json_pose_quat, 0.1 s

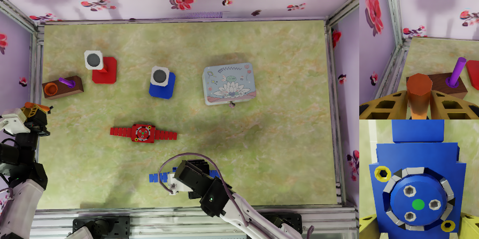R 181 -21 53, 3 22 -97, 100 3 4, 66. L 421 482 152, 95 7 -30, 8 -100 1, 19. Camera 307 20 862, 9 0 -100, -2 -100 0
{"right": {"position": [0.181, -0.021, 0.053], "rotation": [0.065, -0.689, -0.716, -0.092], "gripper": 0.066}, "left": {"position": [0.421, 0.482, 0.152], "rotation": [0.020, -0.805, -0.034, -0.592], "gripper": 0.019}}

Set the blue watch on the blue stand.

{"right": {"gripper": 0.052}, "left": {"position": [0.432, 0.482, 0.151], "gripper": 0.004}}
